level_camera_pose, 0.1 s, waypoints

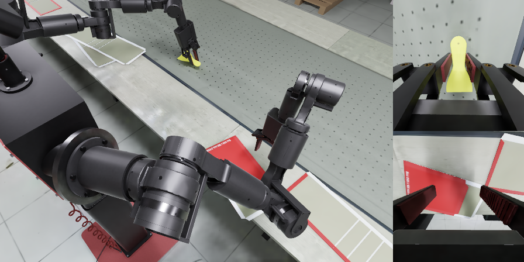R 261 773 467, 1 100 0, 71 0 -70, 86. L -10 843 1120, 23 97 12, -73 25 -64, 30. Camera 893, 0 80 60, 100 0 0
R565693367501600500571500430086 L497711530523597512427525436030

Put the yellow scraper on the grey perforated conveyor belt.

L498714530523597511427525436024
